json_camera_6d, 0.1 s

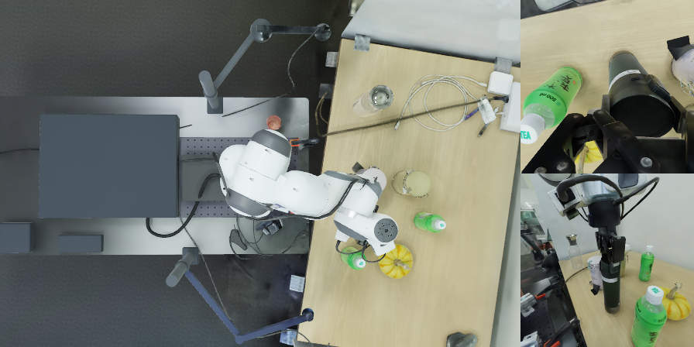R 351 171 1808, -1 3 100, 34 -94 4, 63. Camera 2013, 3 -1 -100
{"arm": {"position": [0.351, 0.171, 1.808], "rotation": [-0.941, -0.337, 0.004, 0.337, -0.941, 0.036], "gripper": 0.063}}

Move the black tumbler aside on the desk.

{"arm": {"position": [0.352, 0.172, 1.817], "rotation": [-0.941, -0.338, -0.003, 0.337, -0.941, 0.033], "gripper": 0.023}}
